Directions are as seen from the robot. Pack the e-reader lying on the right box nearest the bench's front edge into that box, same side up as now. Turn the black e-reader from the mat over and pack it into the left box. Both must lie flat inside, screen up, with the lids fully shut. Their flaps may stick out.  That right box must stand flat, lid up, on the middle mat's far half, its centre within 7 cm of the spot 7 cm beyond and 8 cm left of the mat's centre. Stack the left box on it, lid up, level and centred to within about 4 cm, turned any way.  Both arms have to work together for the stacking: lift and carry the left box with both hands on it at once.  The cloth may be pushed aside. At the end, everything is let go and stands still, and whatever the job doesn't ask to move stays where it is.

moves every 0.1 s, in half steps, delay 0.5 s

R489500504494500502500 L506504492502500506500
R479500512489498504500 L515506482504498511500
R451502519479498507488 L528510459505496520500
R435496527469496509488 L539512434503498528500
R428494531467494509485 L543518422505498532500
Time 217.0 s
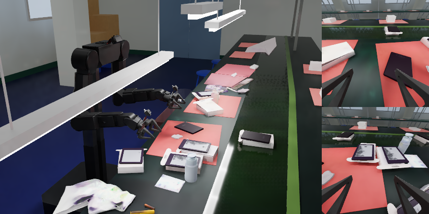C520 R499674627587538469467499406100e382669658 L540672741589536472469502405099e429670788

R430492530467494509491 L544522430509496531500
R453492525479496505495 L529520448503500522500
R452494521479496505490 L528524446504500524500
R441494514469496509490 L530530445509496533500
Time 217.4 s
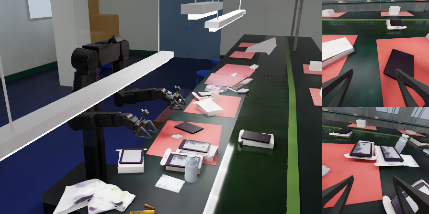C520 R493675628585537464466487407090e377668660 L542675739584549476472502404099e434670784

R450500515479496507500 L527524444506500523500e568482470
R450506509479496507491 L534508438503502520500e577474471
R446500502470496506490 L531524449510498530500
R449508505480496509495 L527530463510498524500
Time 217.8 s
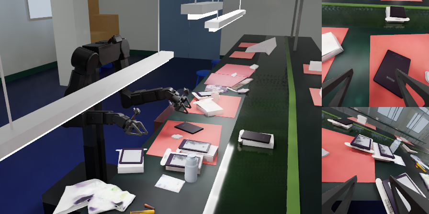C520 R480674631584534457469466411074e363665661 L549677728574565481474501403099e448670772

R447514506481496511491 L529516443505500521500
R442500499469496509491 L528526442509498531500
R448508501480498509495 L524526452509500526500e572456471
R446520502480498509490 L531520455507498521500e574450475
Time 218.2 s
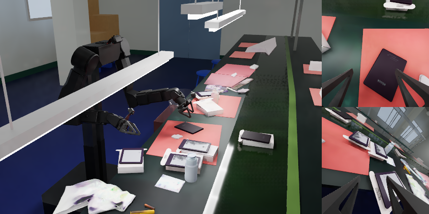C520 R470674631583528452471448420059e353660662 L553681718560579485477499403099e460666764

R447516499469498509490 L531534462510500524500
R454532501483500512500 L518540479510498522500
R463542504489500512495 L514536478505498513500
R475526500484500508495 L513540483503500508500
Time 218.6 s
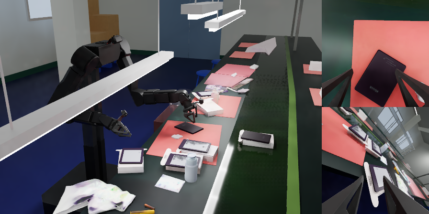C520 R458676631582525448476433430046e343654663 L558686709545589489479499402099e472659755

R480526503490500508500 L502546495504498511500e527476497
R482524504498500507500 L502534499503498508500e521484505
R491514503 L508524504
R494508502 L506518513
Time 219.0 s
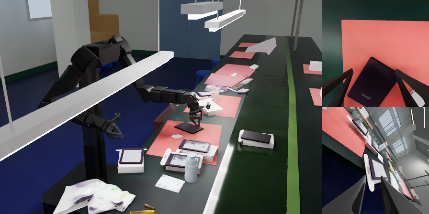C520 R450677631582519446480421442034e336649665 L564689702535593494479501402099e484651750

R494510502 L500516513503500501491
R494510502 L499516511500498500491
R496508501 L495514510503498501495
R496508501 L491514511e503502516
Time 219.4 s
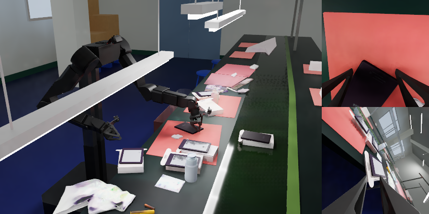C520 R447680631582518446483417447030e335648665 L564696699531595493479500402099e486648748

R496506501 L487514511e503504520
R497506503 L486512513
R497504503 L484514510
R499504503 L483512506
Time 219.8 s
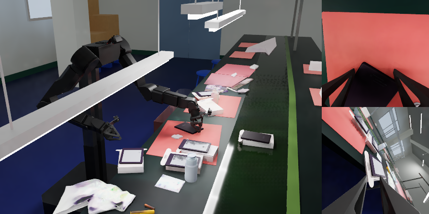C520 R447680631582518446483417447030e335648665 L565697699532594493480500402090e487647748

L486512507
L487514506
L490514508
L490514508
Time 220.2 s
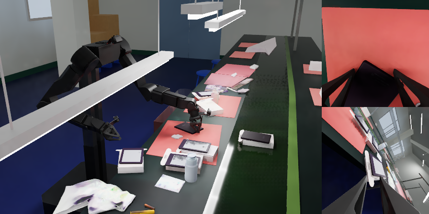C520 R447680631582518446483417447030e335648665 L563698700532595494480501402090e487648750

L490514508
L490514508
L491512505
L494510502
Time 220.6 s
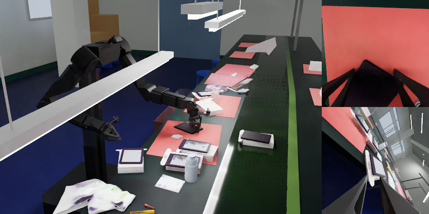C520 R447681631582518445483417447030e335648665 L562698700532594494480500402090e486649750

L496506501e503498509
L496506501e503498509
L496506499
L496506501
L498506505
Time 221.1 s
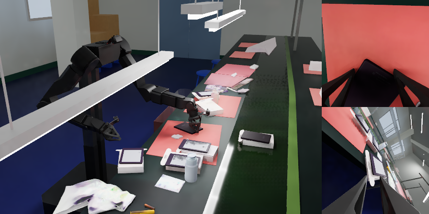C520 R447681631582518445483417447030e335648665 L562699701532595495480501402090e486649751

L497506503
L497506503
L499504503
L499504503
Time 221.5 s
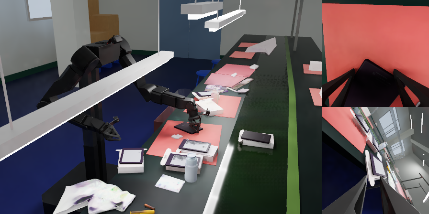C520 R447681631582518445483417447030e335648665 L562699701532595494480501402090e487649752

L498504501
L498504501
R503504497494500500500 L496506501
R504508494489500504500 L494506502
R509522489480500509500 L488508502
R517522481469500509500 L484510501
R522530478470500510500 L479510501498502501500
R519534476469500513500 L475512500
R521532474466500512500 L471512502498504501500e488514521
R522532471464502512500 L471514502e489512523
R524528473470502512500 L471514502
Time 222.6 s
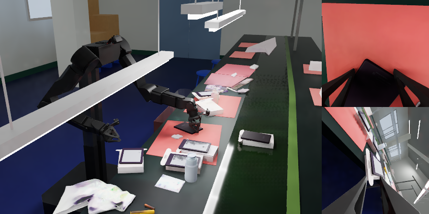C520 R447682631581514444488410459030e336649666 L562699701532595495480501402090e486649752

R524524473478502510500 L469514502500502500500
R526510472486502503500 L466514501
R528504469494502500500 L466516501501504502500
R524498473 L469516502
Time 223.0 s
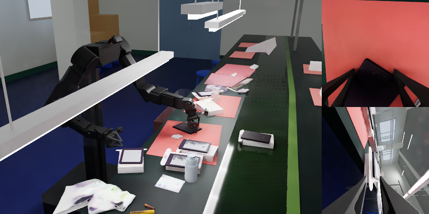C520 R451688628581507442496401483030e342654664 L559698701533594494479500402091e485650754

R521494476 L469516502e488512521
R516494480 L466516501499504503500e488512521
R511494482 L465516502499506503500
R507494483497500499488 L465516502
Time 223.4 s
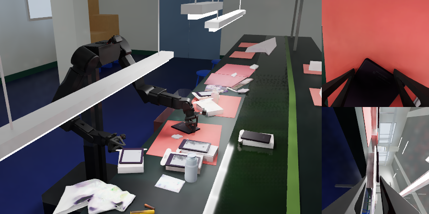C520 R455692624581504441502400497030e348657663 L557698701534594493479501402091e484652756

R505494484497500499488 L465516502501504504500
R505492484497500499483 L465518502
R505490484497500499489 L463518502501504502500
R502490480497496499491 L463518502
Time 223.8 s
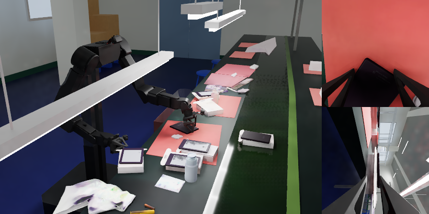C520 R458693623581503441502400497030e351659662 L554698701534594493477501403091e483653758

R499490479497490499500 L463518502499504504500e488510521
R489494474498484501500 L463518502499506504500e491508522
R483498474498478501500 L463518502501506504500
R476504474497474503500 L460518501
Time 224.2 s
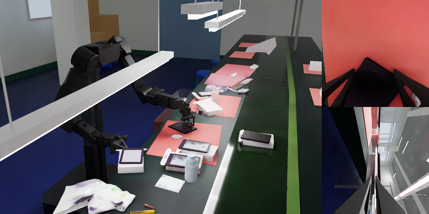C520 R458693622581504441502400497005e351659661 L551698701534594493476501403091e481654759

R471514476498472505500 L460520501
R471514476500472506500 L460520501499504504500
R475516477500472506500 L458520502499506504500
R476514479500472506500 L458520502499506504500
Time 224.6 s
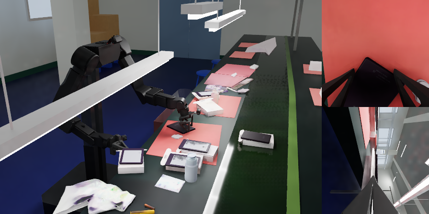C520 R459691620586501450500400498000e350657655 L548698701535593492475501403091e480655762

R478518478500472506500 L458522502499504504500
R480518477500472506500 L456522502502504506500
R482518472500474506500 L456522500502504506500e488508519
R490514472499476504500 L456522500499504504500e488508521
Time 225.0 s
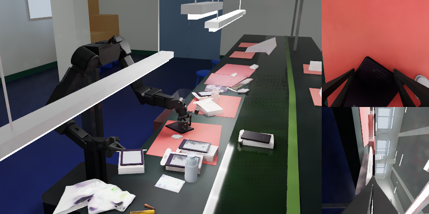C520 R456689614595499469499400500000e347651643 L546697701535593492474501403091e479656763

R491514469499476504500 L456524500500506506500
R491516469500476506500 L454524501500506506500
R493516467498478507500 L451524500500506506500
R493514467500480506500 L451526500501506508500
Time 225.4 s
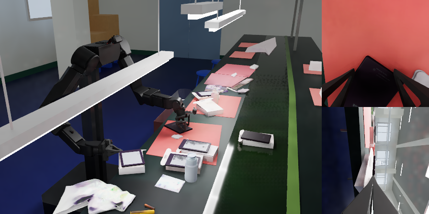C520 R452690611599500490500400500000e347645633 L543697702536593491473501404091e477658764

R493514468500480506500 L451526500501506508500
R493514475499486504500 L449526501501506508500
R494514477499492504500 L449526501502506506500
R494514489501496504514 L450526502502506506500
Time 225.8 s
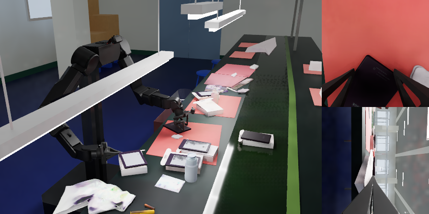C520 R451689607600500510500400500000e351642624 L540697702537592490472501404091e477658767

R496512493502500506506 L450528502502506506500
R492514494502500506517 L450528502502506506500e485508518
R490514497502500506513 L450528502503506508500e488506519
R477516493502500506515 L450528502503508508500
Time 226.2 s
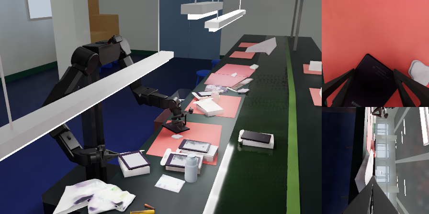C520 R451690602597500523500400501000e355640619 L537697702537592489470501404091e475659768

R500500500500500500509 L500500500500500500500
R500500500500500500505 L500500500500500500500
hold
R497504503
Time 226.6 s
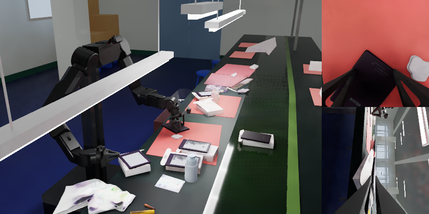C520 R451689601597499525499400502012e356640618 L534696702538592489470501405090e474660769

R497504503
R497504503
R497506503
R497504503
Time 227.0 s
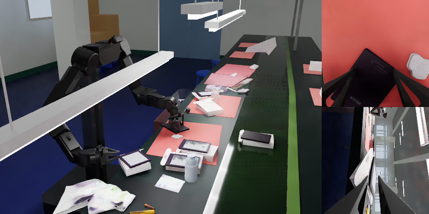C520 R451688600597498524497400502023e356640618 L534696702538592489469501405090e474660770

R499504503
R499500503501500502483 L503496501
R499496504501500502483 L504492501
R498486507 L517484500502494506500
R496476512499496498512 L527478499501490510500
R498468513499496498522 L546480503503484514508
R500466513499498498516 L560482507501478516508
R499466515501502497514 L558494508502480512507
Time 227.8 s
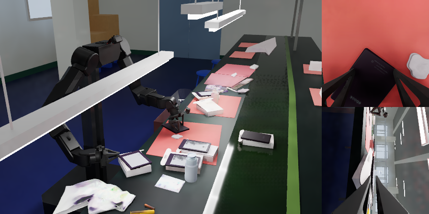C520 R451688600597499524499400501006e356640617 L533696702537592489469501405090e474659769

R500500500500500500509 L500500500500500500500
R500500500500500500505 L500500500500500500500
R505500490500506500500 L479498495494502502500
R503492503 L497492491
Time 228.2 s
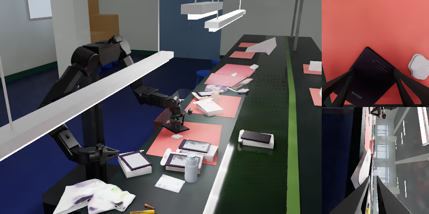C520 R450686601597501524501400501019e354637616 L534696702526596495474502404094e478657767

R503492503 L500492494
R503492503 L500492494
R503492503 L501492496
R502494506 L500492494
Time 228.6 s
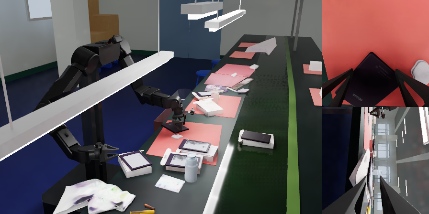C520 R450685601597502522502400500030e353636616 L536697703524597497477503403099e479656765

R501496504 L502490495
L502492495
L501492496
L501492496
L502496499
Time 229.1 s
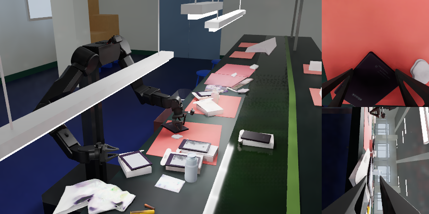C520 R450685601597502522502400500030e353636616 L535697703523597496477502403099e479656765

L502496499
L502496499
R498498501503506501507 L503490497
R497496503507510502507 L504486499
R489490512513516502500 L506474498
R488488515518524502500 L510462499
R487484524522528501500 L516454497498500494500e530478509
R490484527525530500500 L523450500499498492500e537474510
